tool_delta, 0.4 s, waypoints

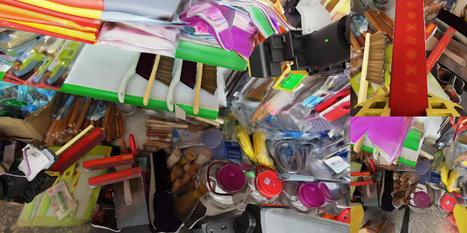R 234 226 281, -12 88 46, 98 3 20, 93. L -294 589 161, 38 76 53, 77 6 -64, 21. Camera 537, 11 83 55, 99 -13 0

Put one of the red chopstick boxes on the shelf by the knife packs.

R500500500 L583445409541511448479
